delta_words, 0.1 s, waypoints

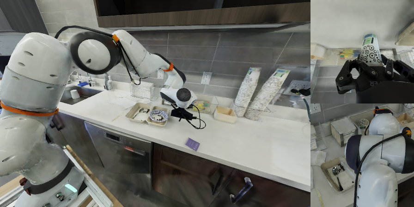R 230 408 688, 26 63 73, -94 -1 34, 78. Camera 492, 1 49 87, 100 -3 0

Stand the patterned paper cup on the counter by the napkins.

R left 1 up 75 near 2 ccw 1
